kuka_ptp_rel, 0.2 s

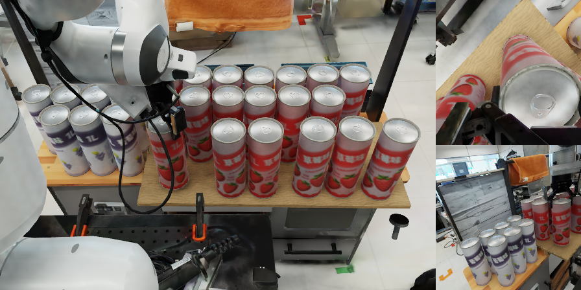R joints 4 12 -7 -139 3 153 38, 494 -27 258, 1 1 -100, 69 73 1, 79. Camera -131 -209 908, 66 6 -75, 5 -100 -4

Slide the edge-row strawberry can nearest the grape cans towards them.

PTP_REL {A1 0.41, A2 0.31, A3 0.17, A4 0.57, A5 -0.04, A6 -0.27, A7 0.63}
GRIP(71.5)
